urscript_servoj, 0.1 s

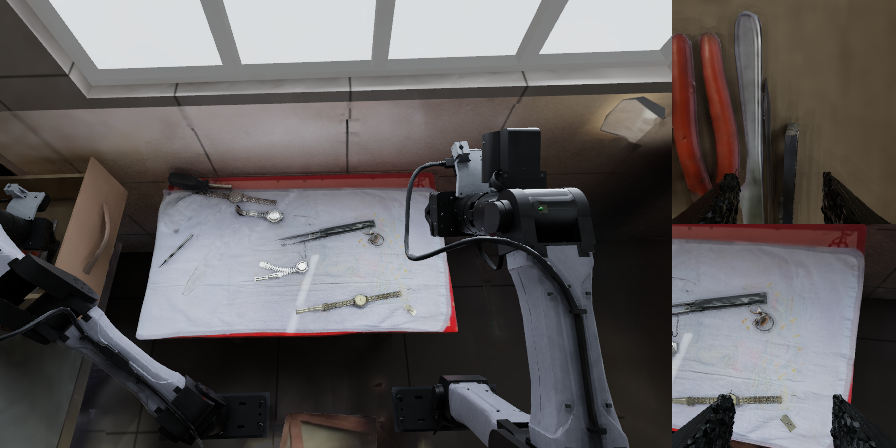R joints -1 74 87 -73 -10 -1, 295 -205 275, 48 17 -86, 8 -99 -15, 49. L joints 49 148 145 -73 1 48, 364 646 71, 17 18 -97, 2 -98 -17, 43. Camera 7 -25 821, 45 0 -89, -3 -100 -2
servoj([-0.0137, 1.2980, 1.5177, -1.2741, -0.1734, -0.0230]) # right
rq_move(122) # right
servoj([0.8544, 2.5877, 2.5374, -1.2699, 0.0150, 0.8361]) # left
rq_move(139) # left

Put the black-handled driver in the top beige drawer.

rq_move(120) # right
servoj([0.8344, 2.3430, 2.3196, -1.1306, -0.0457, 0.8156]) # left
rq_move(138) # left
